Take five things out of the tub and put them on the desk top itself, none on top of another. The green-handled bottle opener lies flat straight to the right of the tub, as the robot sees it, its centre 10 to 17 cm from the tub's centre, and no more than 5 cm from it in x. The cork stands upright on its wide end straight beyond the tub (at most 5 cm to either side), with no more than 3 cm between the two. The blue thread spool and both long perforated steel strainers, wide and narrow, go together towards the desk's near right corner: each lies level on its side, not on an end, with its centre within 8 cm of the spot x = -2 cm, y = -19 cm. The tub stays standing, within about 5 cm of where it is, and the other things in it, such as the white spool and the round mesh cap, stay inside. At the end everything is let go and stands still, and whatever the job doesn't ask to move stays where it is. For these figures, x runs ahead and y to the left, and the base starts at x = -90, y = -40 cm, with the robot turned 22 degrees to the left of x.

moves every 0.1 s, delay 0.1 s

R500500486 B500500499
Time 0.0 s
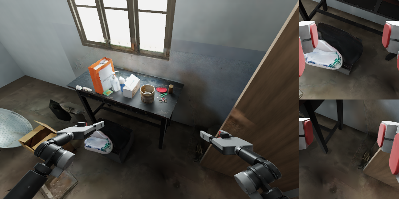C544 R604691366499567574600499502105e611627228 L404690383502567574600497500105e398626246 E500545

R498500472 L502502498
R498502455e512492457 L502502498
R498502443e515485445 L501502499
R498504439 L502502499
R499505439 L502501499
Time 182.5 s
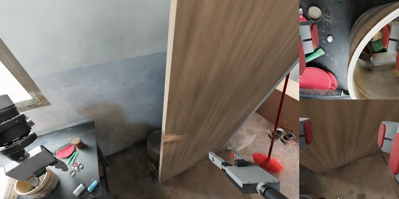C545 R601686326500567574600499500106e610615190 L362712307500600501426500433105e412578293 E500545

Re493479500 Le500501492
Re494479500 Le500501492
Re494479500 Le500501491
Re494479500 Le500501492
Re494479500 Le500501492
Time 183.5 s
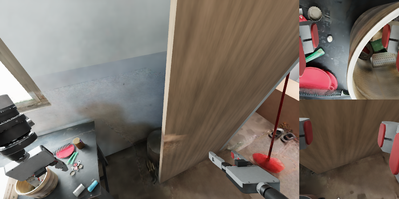C545 R601686326500567574600499500106e610615190 L362712307500600501426500433105e412578293 E500545

Re493479500 Le500501492
Re493479500 Le500501492
Re494479500 Le500501492
Re494479500 Le500501492
Re494479500 Le500501492
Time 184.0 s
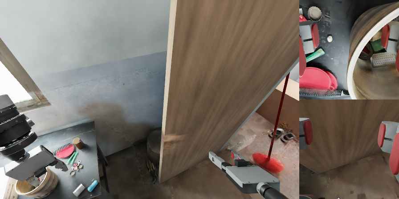C545 R601686326500567574600499500106e610615190 L362712307500600501426500433104e412578293 E500545

Re494479500 Le500501492
Re494479500 Le500501492
Re494479500 Le500501492
Re494479500 Le500500492
Re494479500 Le500501492
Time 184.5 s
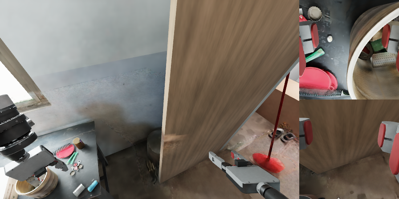C545 R601686326500567574600499500106e610615190 L362712307500600501426500433105e412578293 E500545

Re494479500 Le500501491
Re494479500 Le500501492
Re494479500 Le500501492
Re494479500 Le500501492
Re494479500 Le500501492
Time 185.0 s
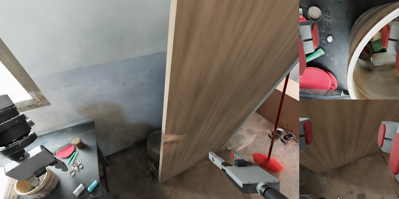C545 R601686326500567574600499500106e610615190 L362712307500600501426500433104e412578293 E500545

Re493479500 Le500501492
Re493479500 Le500501492
Re494479500 Le500501492
Re494479500 Le500501492
Re494479500 Le500501492
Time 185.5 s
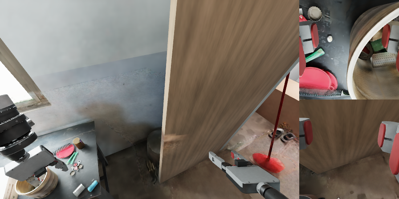C545 R601686326500567574600499500106e610615190 L362712307500600501426500433106e412578293 E500545

Re494479500 Le500501492
Re494479500 Le500501492
Re494479500 Le500500492
Re494479500 Le500501492
Re494479500 Le500501491
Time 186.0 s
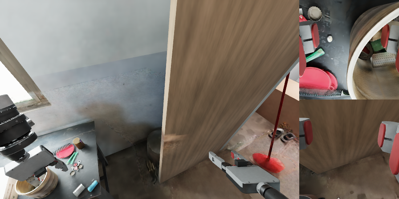C545 R601686326500567574600499500106e610615190 L362712307500600501426500433104e412578293 E500545

Re494479500 Le500501492
Re494479500 Le500500492
Re494479500 Le500501492
Re494479500 Le500501491
Re494479500 Le500501492
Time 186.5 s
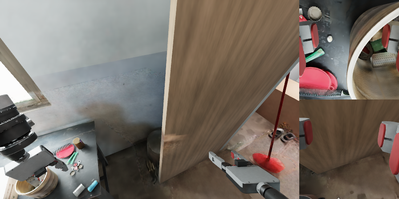C545 R601686326500567574600499500106e610615190 L362712307500600501426500433105e412578293 E500545

Re493479500 Le500501492
Re493479500 Le500501492
Re494479500 Le500501492
Re494479500 Le500501492
Re494479500 Le500501492
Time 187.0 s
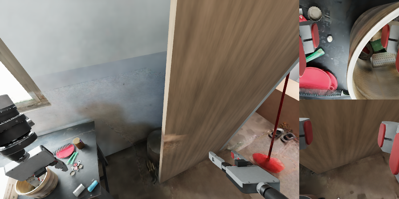C545 R601686326500567574600499500106e610615190 L362712307500600501426500433104e412578293 E500545

Re494479500 Le500501492
Re494479500 Le500501492
Re494479500 Le500501492
Re494479500 Le500501492
Re494479500 Le500501492
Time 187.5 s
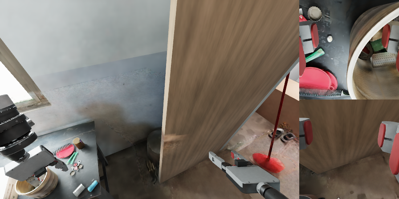C545 R601686326500567574600499500106e610615190 L362712307500600501426500433106e412578293 E500545

Re494479500 Le500501492
Re494479500 Le500501492
Re494479500 Le500501492
Re494479500 Le500501492
Re494479500 Le500501492
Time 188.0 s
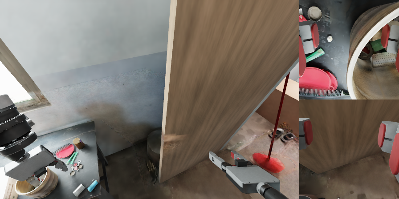C545 R601686326500567574600499500106e610615190 L362712307500600501426500433104e412578293 E500545

Re494479500 Le500501492
Re494479500 Le500501492
Re494479500 Le500501492
Re493479500 Le500501492
Re493479500 Le500501492
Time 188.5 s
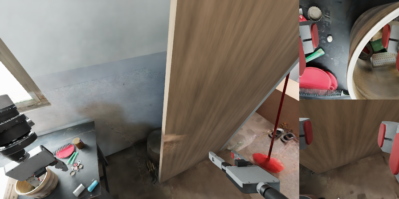C545 R601686326500567574600499500106e610615190 L362712307500600501426500433106e412578293 E500545

Re494479500 Le500501492
Re494479500 Le500501492
Re494479500 Le500501492
Re494479500 Le500501492
Re494479500 Le500501492
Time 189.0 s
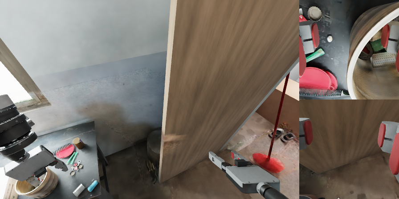C545 R601686326500567574600499500106e610615190 L362712307500600501426500433104e412578293 E500545

Re494479500 Le500501492
Re494479500 Le500501492
Re494479500 Le500501492
Re494479500 Le500501492
Re494479500 Le500501491
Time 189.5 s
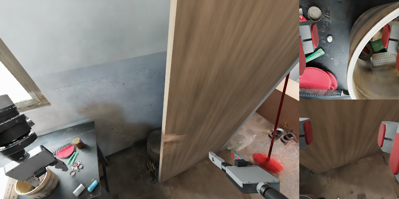C545 R601686326500567574600499500106e610615190 L362712307500600501426500433105e412578293 E500545

Re494479500 Le500501492
Re493479500 Le500500492
Re493479500 Le500501492
Re494479500 Le500501491
Re494479500 Le500501492
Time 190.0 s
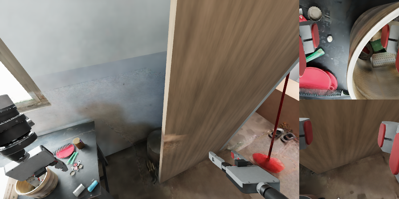C545 R601686326500567574600499500106e610615190 L362712307500600501426500433104e412578293 E500545

Re494479500 Le500500492
Re494479500 Le500501492
Re494479500 Le500501491
Re494479500 Le500501491
Re494479500 Le500501492
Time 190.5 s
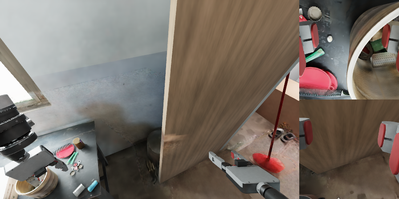C545 R601686326500567574600499500106e610615190 L362712307500600501426500433105e412578293 E500545

Re494479500 Le500500492
Re494479500 Le500501492
Re494479500 Le500501491
Re494479500 Le500501492
Re494479500 Le500501492
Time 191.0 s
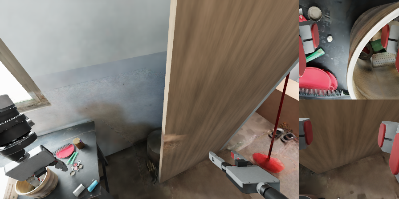C545 R601686326500567574600499500106e610615190 L362712307500600501426500433105e412578293 E500545

Re494479500 Le500500492
Re494479500 Le500501491
Re493479500 Le500501491
Re493479500 Le500501492
L500493500
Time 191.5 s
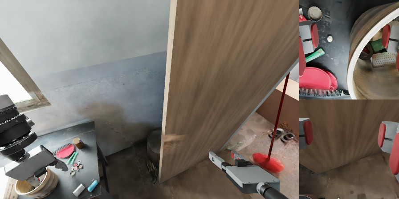C545 R601686326500567574600499500106e610615190 L362712307500600501426500433105e412578294 E500545

L500485500
L500480502
L500477501
L500470501e513494499
L499463502e514495498
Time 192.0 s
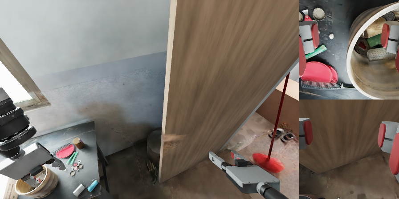C545 R601686326500567574600499500106e610615190 L362702307500600500427500432105e414573294 E500545

L497464502
L499468501
L493478499498514500500
L486488496495529500500
L484493494494533500491e489521498
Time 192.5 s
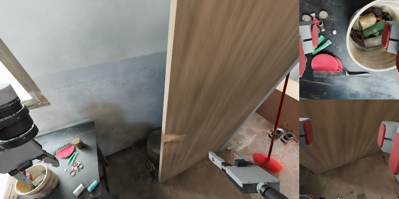C545 R601686326500567574600499500106e610615190 L360687306500600498417499445105e417571294 E500545

L482495493493535500491e490526496
L480496492492537501496
L482496493493536500500
L483496493493535500496
L483496493493535500500e496520494
